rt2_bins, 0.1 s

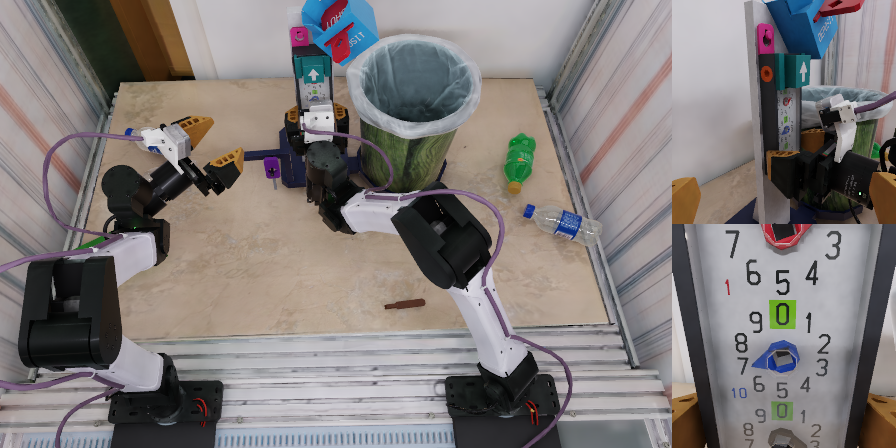R 517 26 216, 99 5 8, 5 -100 2, 68. L 387 185 292, 65 -75 16, -76 -65 1, 81. Camera -168 -5 967, 49 0 -87, -2 -100 -1

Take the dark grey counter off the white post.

0 128 128 128 128 128 128 182 128 128 128 128 128 128 33
